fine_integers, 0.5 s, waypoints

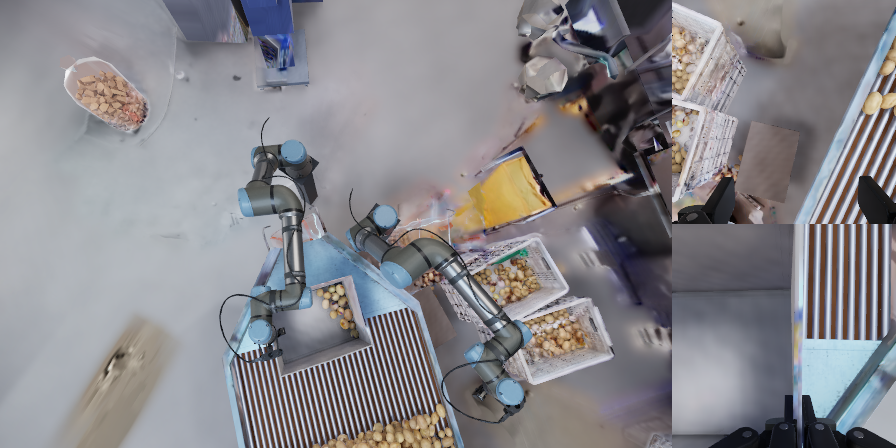R 723 178 313, 23 10 -97, 79 -60 12, 6. L 346 958 383, 7 27 -96, 98 -20 1, 88. Camera 363 248 1761, -13 -9 -99, -59 81 0
72283,17809,31259,27711,13959,3954,645,34628,95794,38311,-22909,-18696,-3355,8756

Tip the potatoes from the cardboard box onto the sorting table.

73210,17076,29736,28026,14078,3610,0,34630,95795,38299,-22907,-18710,-3357,8760
